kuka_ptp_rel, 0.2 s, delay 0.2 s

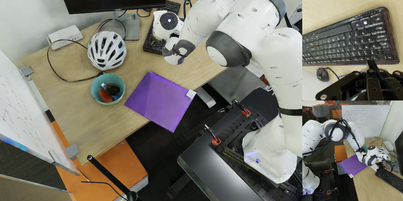R joints 19 47 -26 -108 -19 180 11, 732 -66 104, 47 -27 -84, -11 92 -36, 1. Camera 121 510 987, 34 -30 -89, -65 -76 1

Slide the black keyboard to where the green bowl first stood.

PTP_REL {A1 -1.23, A2 6.30, A3 -1.81, A4 8.91, A5 1.76, A6 -0.77, A7 1.31}
GRIP(0.2)
